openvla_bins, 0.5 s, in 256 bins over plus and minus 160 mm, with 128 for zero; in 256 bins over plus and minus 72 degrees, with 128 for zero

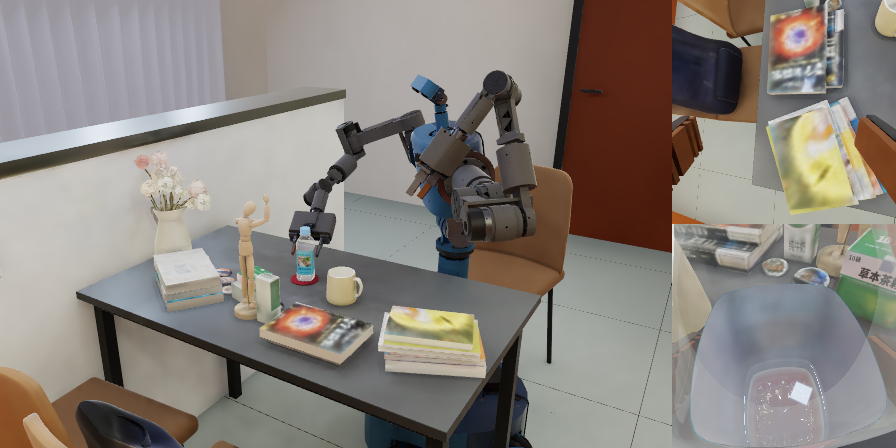R -96 87 1870, -19 74 -65, -98 -7 21, 68. L 186 -74 1377, -56 79 23, 44 5 90, 68. Camera 815, 0 -94 -34

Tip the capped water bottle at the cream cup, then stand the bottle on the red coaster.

133 120 137 128 128 128 255 128 128 128 128 128 128 255
